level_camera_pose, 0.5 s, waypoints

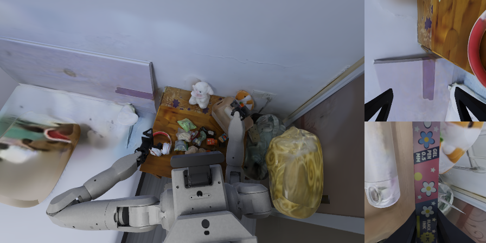R 432 1206 560, 48 79 38, 67 -61 42, 22. L -230 1193 404, 22 43 88, -9 90 -42, 79. Camera 1375, -1 92 38, 100 2 0
R608802390548579538567439542022 L443798351522543588491590458079

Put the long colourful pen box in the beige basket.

R608813390546581537568441544016 L443798351522543588491590458080
